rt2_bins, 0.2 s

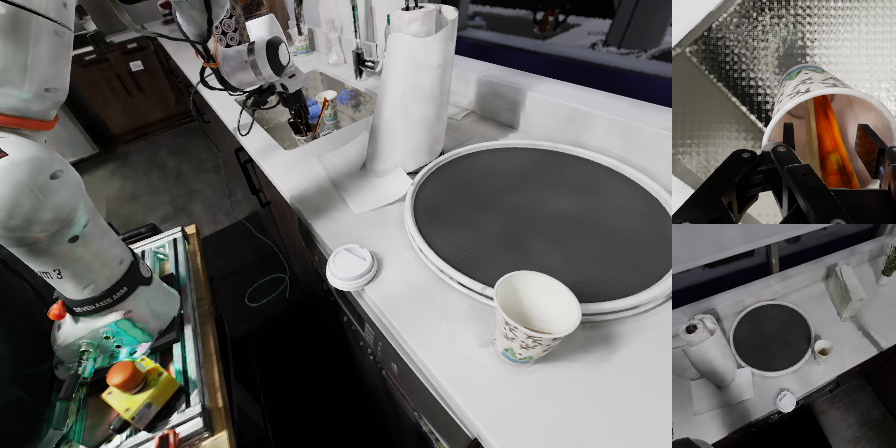R 504 458 -17, 14 -1 -99, 53 85 7, 50. Camera 282 -495 476, 19 71 -68, 91 -39 -16

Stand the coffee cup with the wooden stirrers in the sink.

0 128 128 118 128 128 128 110
